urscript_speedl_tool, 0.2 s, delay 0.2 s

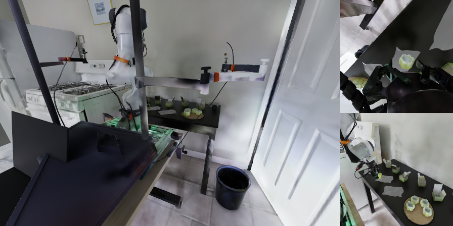R -213 404 1177, 36 92 16, -45 2 89, 80. Camera 446, 0 38 93, 100 0 0

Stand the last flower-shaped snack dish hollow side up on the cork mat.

speedl(in_tool([-0.003, -0.002, -0.002, 0.02, 0.00, -0.01]), a=5)
rq_move(136)
